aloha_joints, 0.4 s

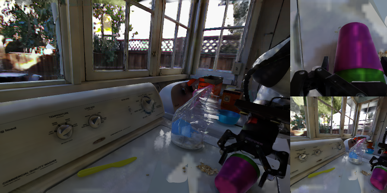R joints 21 15 0 -136 76 138 42, 442 290 36, -5 69 -72, 100 6 -1, 88. Camera 347 679 313, 78 -57 -26, -57 -82 7
[0.367, 0.266, -0.004, -2.374, 1.322, 2.409, 0.727, 1.00]

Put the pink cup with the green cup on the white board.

[0.376, 0.279, 0.000, -2.372, 1.333, 2.443, 0.715, 0.95]
